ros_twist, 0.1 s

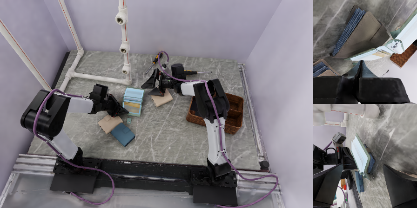R 416 29 79, 19 92 -34, 21 -38 -90, 88. L 299 132 29, 43 -51 -75, 50 -55 66, 0. Camera -180 -46 910, 52 2 -85, 7 -100 2

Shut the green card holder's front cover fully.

right_twist: {linear: {x: 0.009, y: 0.036, z: -0.002}, angular: {x: 0.11, y: 0.46, z: -0.12}}
right_gripper: {position: 0.088}
left_twist: {linear: {x: 0.000, y: 0.000, z: 0.000}, angular: {x: 0.00, y: 0.00, z: 0.00}}
left_gripper: {position: 0.000}
